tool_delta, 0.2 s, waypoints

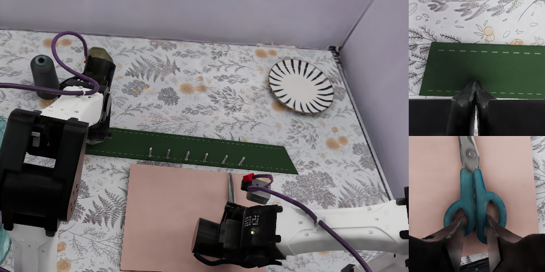R 236 820 294, 13 81 58, 97 0 -22, 27. L -81 837 514, -3 92 40, 100 1 5, 0. Camera 858, 18 82 55, 98 -22 0

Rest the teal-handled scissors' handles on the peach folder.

R506500499500503500473 L499500508500500500500
